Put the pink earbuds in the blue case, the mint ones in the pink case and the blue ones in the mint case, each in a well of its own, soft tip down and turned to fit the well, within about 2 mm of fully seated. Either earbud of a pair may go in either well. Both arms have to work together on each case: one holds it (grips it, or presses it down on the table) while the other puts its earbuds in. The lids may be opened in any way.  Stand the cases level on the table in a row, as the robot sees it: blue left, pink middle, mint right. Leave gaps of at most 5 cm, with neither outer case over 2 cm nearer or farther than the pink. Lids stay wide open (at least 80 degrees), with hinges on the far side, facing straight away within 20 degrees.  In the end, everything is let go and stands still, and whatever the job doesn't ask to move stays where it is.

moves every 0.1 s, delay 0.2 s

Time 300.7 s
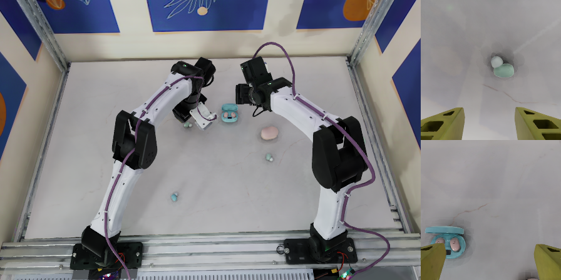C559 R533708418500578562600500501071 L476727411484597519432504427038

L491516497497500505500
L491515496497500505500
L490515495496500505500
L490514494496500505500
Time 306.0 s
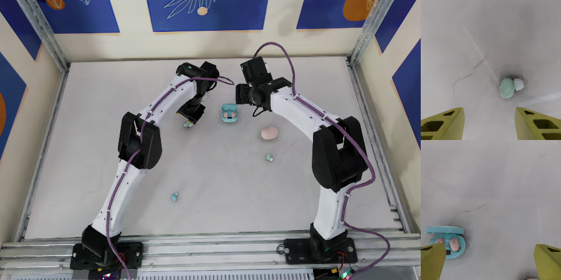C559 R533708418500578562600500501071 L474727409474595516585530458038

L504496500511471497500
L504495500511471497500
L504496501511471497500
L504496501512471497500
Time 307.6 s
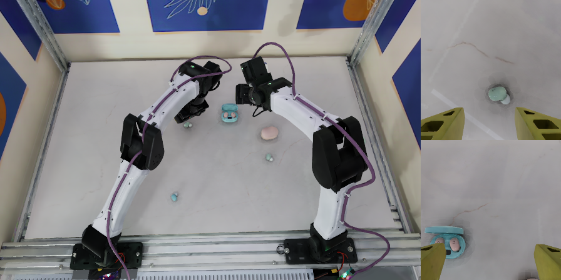C559 R533708418500578562600500501071 L475725408471594518576511564038

L500515504507489500500
L502508508509492499500
L504499511510494498500
L503498510509496499500
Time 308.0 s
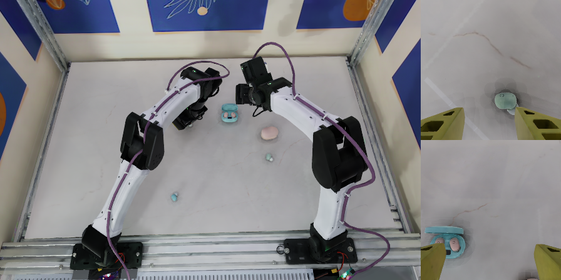C559 R533708418500578562600500501071 L474731406468594514568512573038

L503496511509497499500
L502497510508498499500
L501498510508498499500
L501496509507498499500
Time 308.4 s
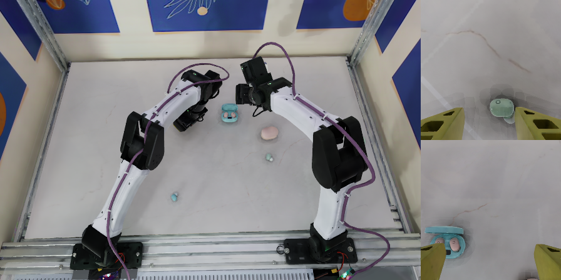C559 R533708418500578562600500501071 L474734407468594515566511574038

L502492509508499499500
L503489510508499499500
L503488509507499499500
L503486509508499499500
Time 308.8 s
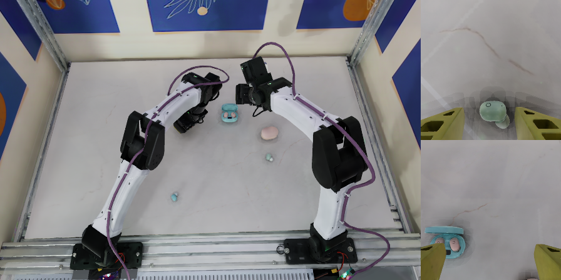C559 R533708418500578562600500501071 L474737407468594515566511574038

L503486509508499499500
L502486508507499499500
L501486506505499499500
L501487504504499499500
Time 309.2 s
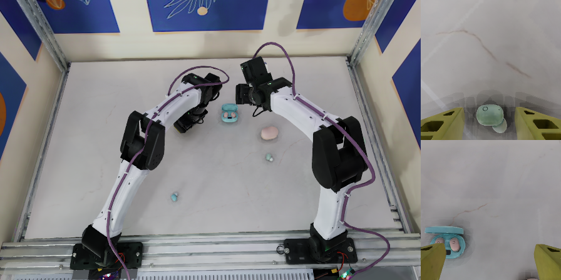C559 R533708418500578562600500501071 L474737408468593517566509575038

L501491502
L501496501
hold
hold
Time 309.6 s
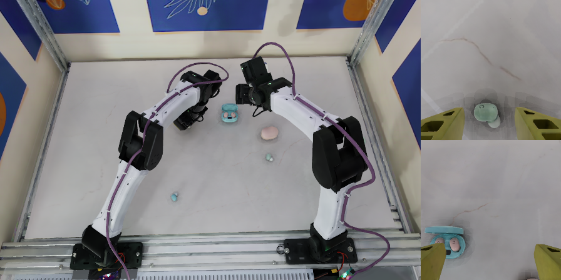C559 R533708418500578562600500501071 L474733409469593521565505576038

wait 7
L499505498
L498508497
L497511496
L497509498
L499505501
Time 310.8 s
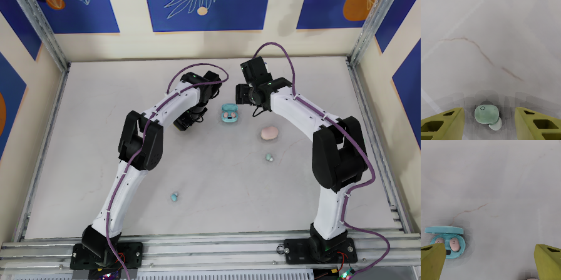C559 R533708418500578562600500501071 L473736408468593519565507576038

L499503503502499499500
L499503503
L498502502
L497502500
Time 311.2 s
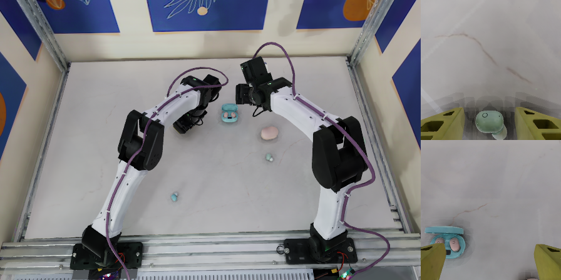C559 R533708418500578562600500501071 L473738408468593520565506576038

L497502500
L497502499
L496502499
L497502499
L498502499
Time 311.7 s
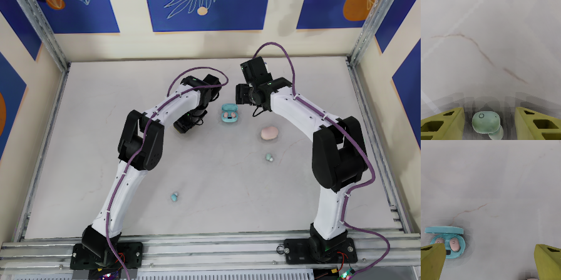C559 R533708418500578562600500501071 L473738409468593521565505576038

L498502499
L498502499
L499502498
L499502499
L499502499
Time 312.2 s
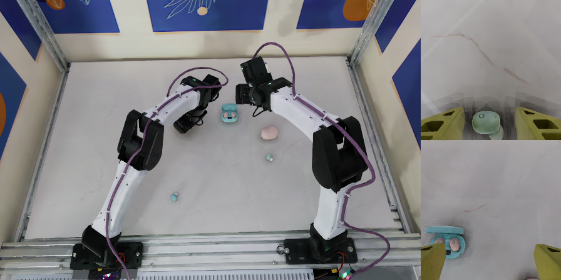C559 R533708418500578562600500501071 L473738409469593521565505576038

L499502499
L499501499
L499502499
L499502499
L499501499
L499501499499500500495
L499501499499500500495
L499501499499500500495
L499501499499500500495
L499501499499500500495
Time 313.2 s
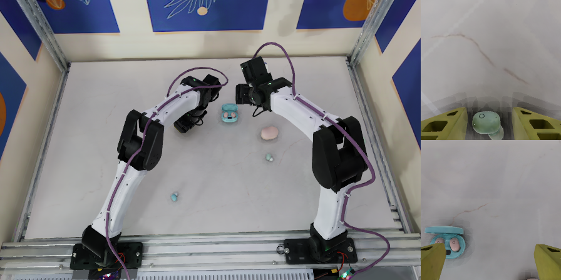C559 R533708418500578562600500501071 L473738409469593521565505576032

L499501499499500500495
L499501499499500500495
L499501499499500500495
L499501499499500500495
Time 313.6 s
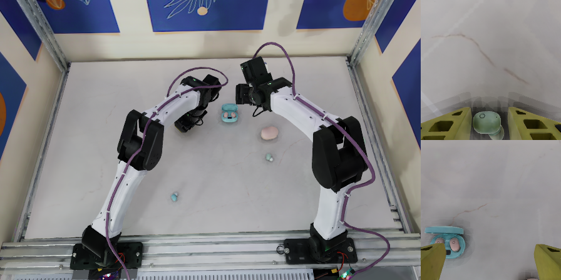C559 R533708418500578562600500501071 L473738409468593521565505576025

L500501500500500500495
L500501500500500500495
L500501500500500500495
L500501500500500500495
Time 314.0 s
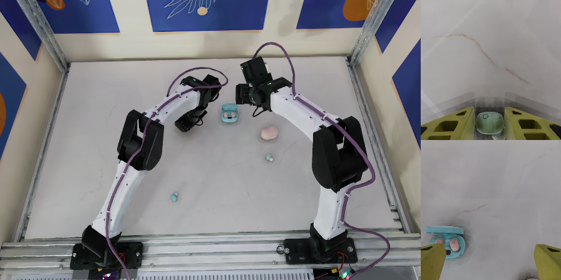C559 R533708418500578562600500501071 L473738408468593521565505576020

L500501500500500500508
hold
hold
hold
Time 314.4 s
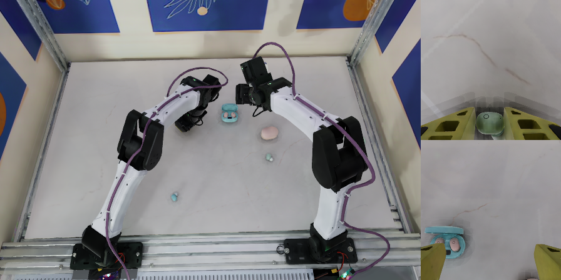C559 R533708418500578562600500501071 L473738408468593521565505576020

hold
L500488500499501500500
L500475499
L500469498496508499500
L500469497494515499500
L499477494490521499500
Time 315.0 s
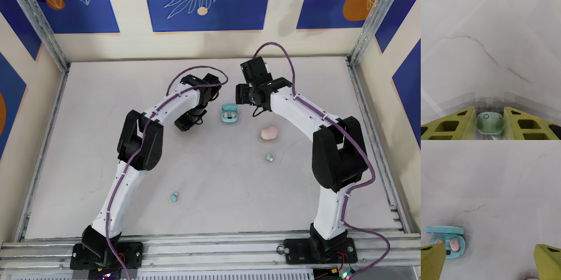C559 R533708418500578562600500501071 L473734408468593520565506575020

L501477493489525498500
L504476495490527497500
L505475495491528495500
L506474496491529494500
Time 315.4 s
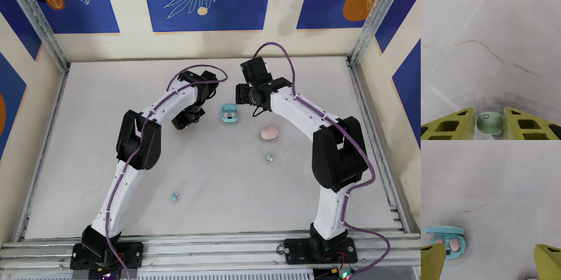C559 R533708418500578562600500501071 L471734406469594513579518559020

L505475495491529494500
L504478493491529494500
L505481492491530494500
L505481491492530494500
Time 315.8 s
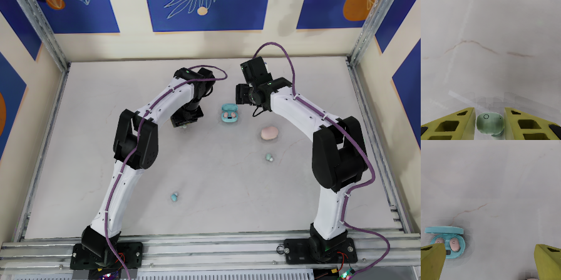C559 R533708418500578562600500501071 L471732405474596511591521535020

L505480492492530493500
L506480493494530492500
L507480494495530492500
L508481494496530491500
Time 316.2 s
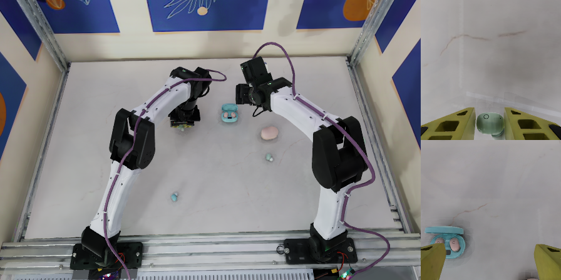C559 R533708418500578562600500501071 L470731402479597506598521507020

L511481498497530490500
L512481499498531489500
L513482500499531488500
L514482499499531488500
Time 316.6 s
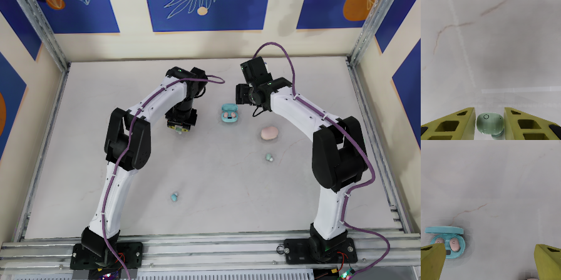C559 R533708418500578562600500501071 L469730398483598502596517478020

L516482501500530487500
L517482502500530487500
L517483501500531487500
L518483500500531487500
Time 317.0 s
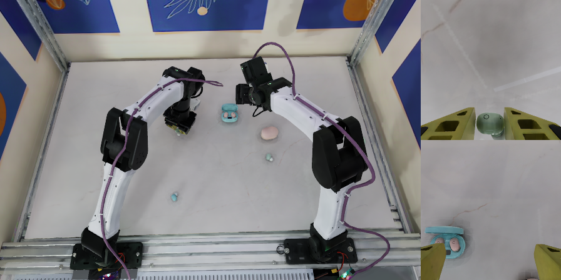C559 R533708418500578562600500501071 L470729396488599499587510452020

L519483499500531487500
L521483499500531487500
L521483498500531487500
L523483497500531487500
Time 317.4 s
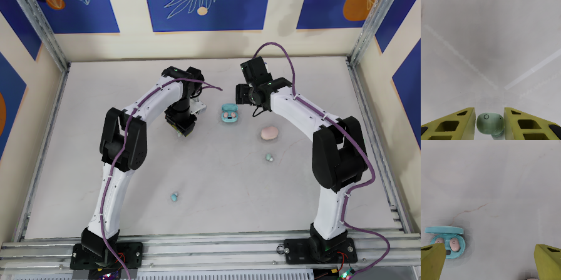C559 R533708418500578562600500501071 L472729395494600496570501429020

L525483496500531486500
L528484495500531486500
L530485495499531486500
L532486495500531486500
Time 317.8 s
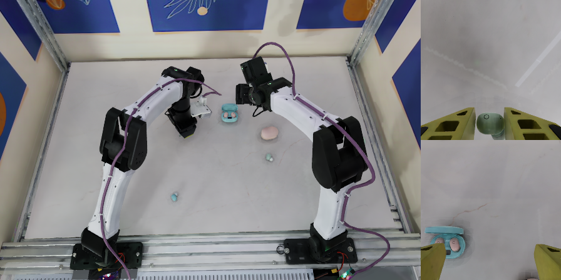C559 R533708418500578562600500501071 L475729394499600493549494413020

L535488493499532486500
L535495489498532487500
L535497488497532486500
L534502487497532487500
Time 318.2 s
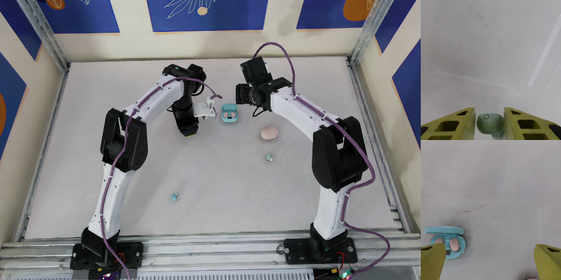C559 R533708418500578562600500501071 L480725394506600493523492403020

L533504487496532487500
L534504486497532486500
L534502486497532486500
L534501485498532485500
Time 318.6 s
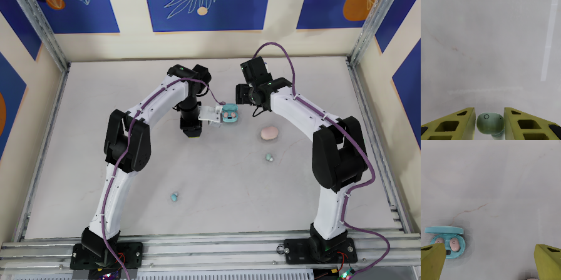C559 R533708418500578562600500501071 L486726391511599489494490401020

L534501485498531485500
L534502485498531485500
L535502485498531485500
L534502484498531484500
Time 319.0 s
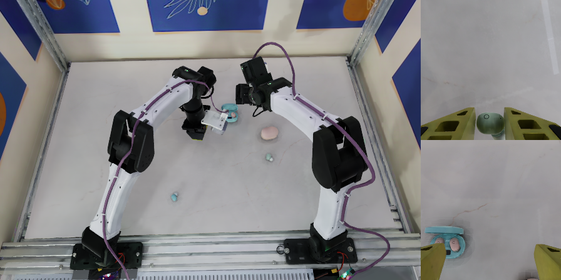C559 R533708418500578562600500501071 L491726389516598486466492406020

L533501482498531484500
L532504482499530484500
L531507483499529484500
L527513486498521487500
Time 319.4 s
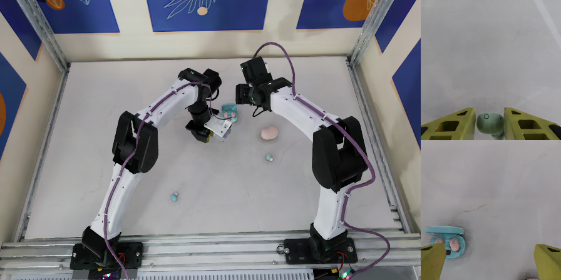C559 R533708418500578562600500501071 L497727386520596482441497419020

L523519489498514490500
L519521492497509492500
L518517494498506493500
L518514495498505493500
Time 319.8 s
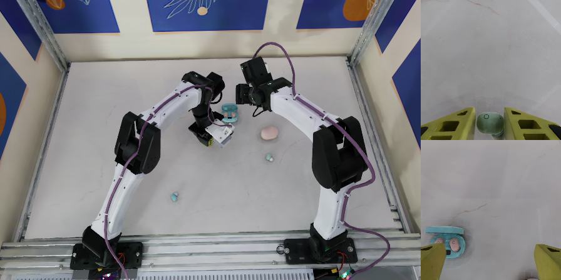C559 R533708418500578562600500501071 L499730384522595478429500429020

L517513494498504493500
L517514494498503493500
L517512494497503493500
L518510495498503493500
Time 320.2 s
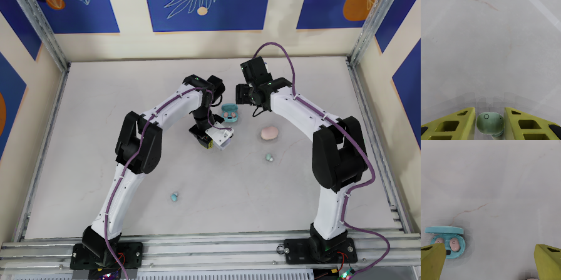C559 R533708418500578562600500501071 L499733384522595478428500430020

L518511495498503493500
L517512494498503494500
L516510493497503494500
L516508494497503494500
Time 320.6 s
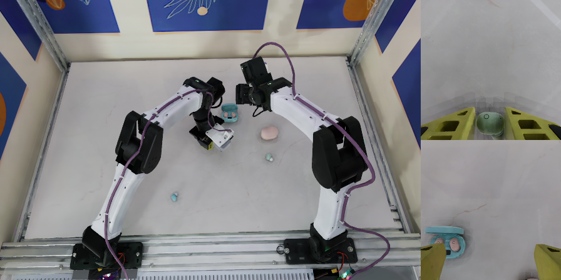C559 R533708418500578562600500501071 L500735384523595478428501430020

L516507494497503494500
L516507493497503494500
L516506493497503494500
L514504494498502495500
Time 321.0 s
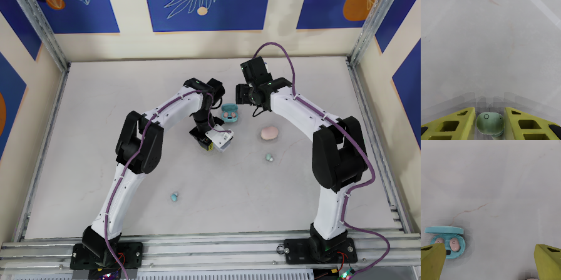C559 R533708418500578562600500501071 L500736384523595478428502431020

L510502496498501496500
L506500499
hold
hold
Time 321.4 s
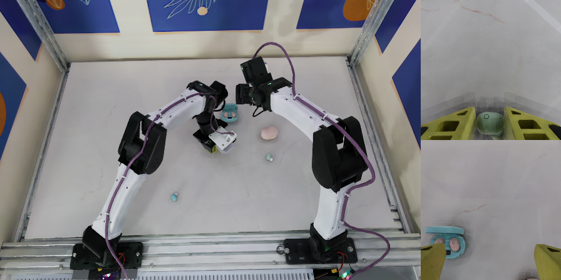C559 R533708418500578562600500501071 L504737382527593475427503432020

L499498502
L499498502
L499498502
L499498502
L499498502
L499498502
L500498502
L500498501
L500498501501500500517
L500498501501500500517
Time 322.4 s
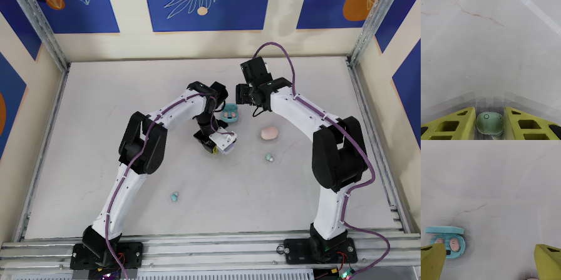C559 R533708418500578562600500501071 L504738382527593475427503432020

L500498501501500500510
L500498501
L500498501
hold
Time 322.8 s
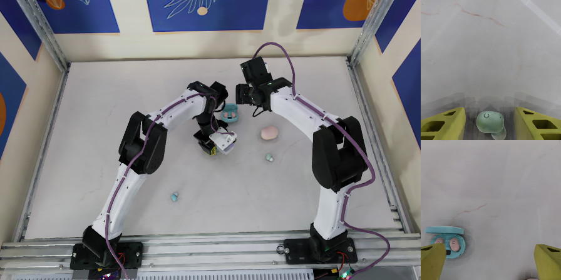C559 R533708418500578562600500501071 L504738382528593475427503432037

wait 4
L497487502
L495476504
L499469504501498501500
L501468500499495502500
R514497500 L509479494498489504500
R528494500 L519489490497483506500
R540492498 L528496488496478506500
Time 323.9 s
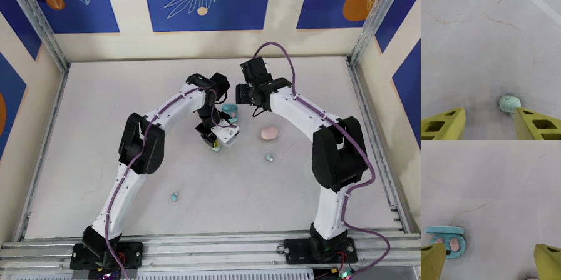C559 R533708418500578562600500500071 L507728386531593481429509430037

R544484495500499501500 L537497488498476505500
R527478495502497502500 L527501493498480504500
R523476493503495502500 L527504497499478502500
R526481489501494502500 L530504500499476501500
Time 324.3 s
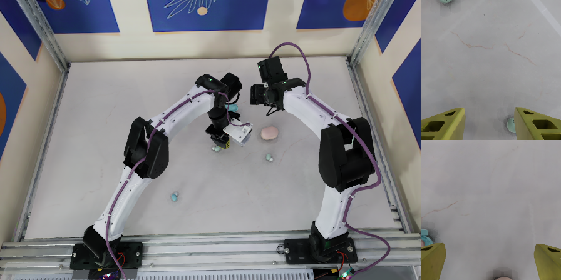C559 R549708419504579561600499495071 L517725381531594484441506419037

R520487489500494501500 L525505502500480501500
R526484489501495501500 L530504498500480500500
R528484486501495501500 L535505496499479499500
R521486485501495502500 L529507498499481499500
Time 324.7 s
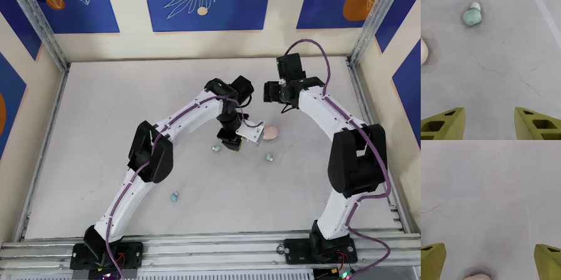C559 R558705418504579561600499496071 L524724379534593489457505410037

R524484485502495502500 L534506498499480497500
R522485484502495501500 L533507497498479497500
R516488485501494501500 L529507499499481498500
R512488488502495501500 L527515500499485498500
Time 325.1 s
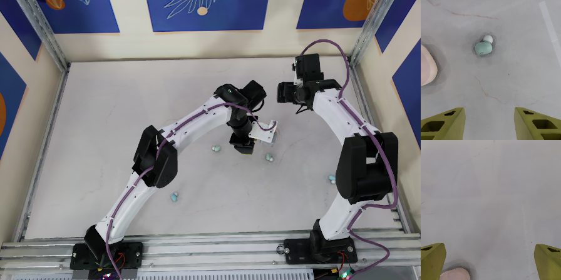C559 R567703414503579561600499496071 L533722376538592493473504404037

R505489490501494502500 L523522503500488498500
R503491490501495502500 L519526505500490499500
R502490491501495502500 L515526505500491500500
R499491491501496501500 L511528503500494501500
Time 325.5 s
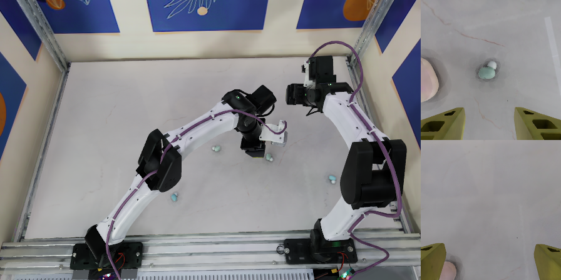C559 R573702412503579562600499496071 L540722375541591497483504402037

R496491492501496501500 L508528503500496501500
R495493492501496501500 L507528502500497501500
R495493493501496502500 L506529502500497502500
R495493493501496502500 L506529502
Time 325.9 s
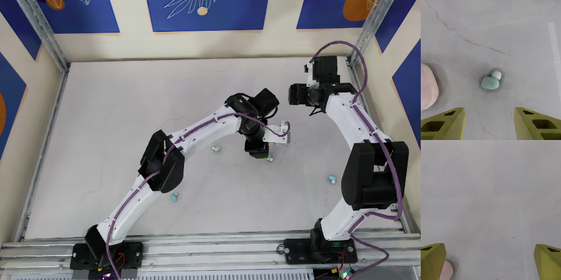C559 R574702412503579562600499497071 L542725375542591498487504401037

R496492495501497501500 L506530502
R498496496 L505527501
R499501497 L503524501
R500504497 L503521501
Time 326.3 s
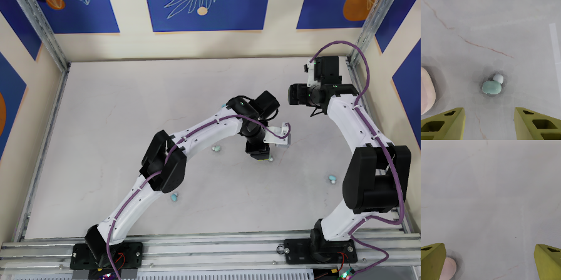C559 R573699411500577564600500500071 L543728375542591498487504401037

R500503498 L503520501
R500503499 L503519501
L503519501
L502517500
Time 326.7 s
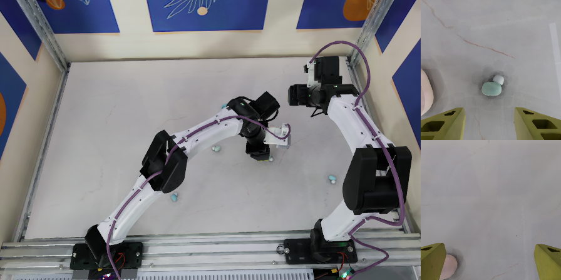C559 R573700410500578562600500500071 L543729375542591499488504401037

L501512500
L500504501
hold
hold
